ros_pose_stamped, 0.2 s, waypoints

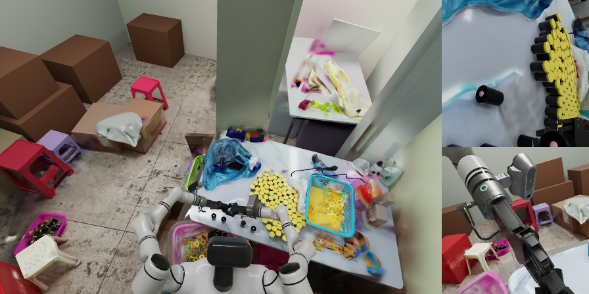R 401 -12 125, 22 89 -40, 91 -33 -24, 30. L 405 7 134, 11 -79 -61, 0 -61 79, 28. Camera -114 29 1328, 63 1 -78, 5 -100 3
right_pose: {position: {x: 0.4010, y: -0.0116, z: 0.1247}, orientation: {x: -0.721, y: -0.427, z: -0.382, w: 0.390}}
right_gripper: {position: 0.0299}
left_pose: {position: {x: 0.4055, y: 0.0066, z: 0.1339}, orientation: {x: 0.897, y: 0.023, z: 0.048, w: 0.440}}
left_gripper: {position: 0.0284}

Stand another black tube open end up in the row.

right_pose: {position: {x: 0.3989, y: -0.0176, z: 0.1255}, orientation: {x: -0.722, y: -0.429, z: -0.380, w: 0.387}}
right_gripper: {position: 0.0499}
left_pose: {position: {x: 0.4067, y: 0.0108, z: 0.1363}, orientation: {x: 0.896, y: 0.021, z: 0.051, w: 0.441}}
left_gripper: {position: 0.0000}
